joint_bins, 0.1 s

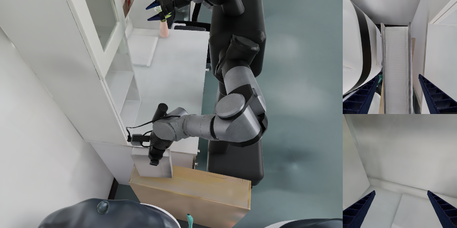R joints 4 -37 -30 -137 -60 57 -96, 438 -310 349, 92 28 -26, 29 -96 2, 103. L joints 64 100 39 -126 68 38 47, 288 433 148, 37 2 -93, 8 -100 1, 78. Camera 105 837 1069, 12 -56 -82, -99 -15 -4

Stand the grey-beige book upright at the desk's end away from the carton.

128 128 128 128 128 128 128 255 128 128 128 127 126 129 126 90
